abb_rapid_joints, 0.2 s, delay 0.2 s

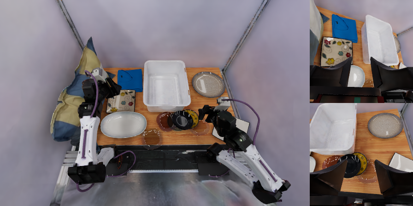R joints 35 27 41 -37 28 19, 214 -248 242, 94 8 -34, 4 -99 -13, 79. L joints 5 57 65 -31 19 -21, 318 266 316, 90 -24 -37, -6 -89 45, 49. Camera -168 54 963, 51 -1 -86, 0 -100 1
T_ROB_R: MoveAbsJ [34.8,27.1,41.4,-36.6,27.6,18.6], vmax, fine, tool0;
T_ROB_R: g_MoveTo 78.6;
T_ROB_L: MoveAbsJ [5.0,57.2,65.0,-30.5,18.8,-21.1], vmax, fine, tool0;
T_ROB_L: g_MoveTo 48.5;

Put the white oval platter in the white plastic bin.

T_ROB_R: MoveAbsJ [62.7,33.0,39.9,-39.1,46.6,17.2], vmax, fine, tool0;
T_ROB_R: g_MoveTo 73.0;
T_ROB_L: MoveAbsJ [12.9,65.7,75.1,-37.6,30.4,-26.7], vmax, fine, tool0;
T_ROB_L: g_MoveTo 34.3;
